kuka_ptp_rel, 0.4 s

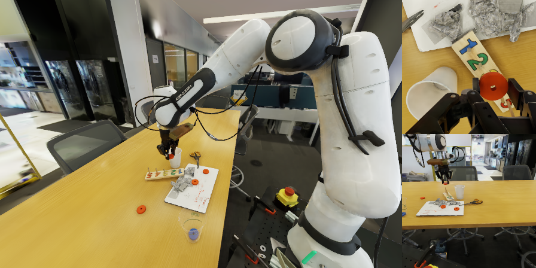R joints -4 23 14 -108 -10 132 5, 631 93 151, 3 -3 -100, -19 98 -3, 37. Camera 106 448 565, 60 -68 -43, -75 -66 0

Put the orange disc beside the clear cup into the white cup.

PTP_REL {A1 -1.83, A2 4.23, A3 -1.13, A4 6.88, A5 0.01, A6 -2.46, A7 -2.36}
GRIP(0.0)
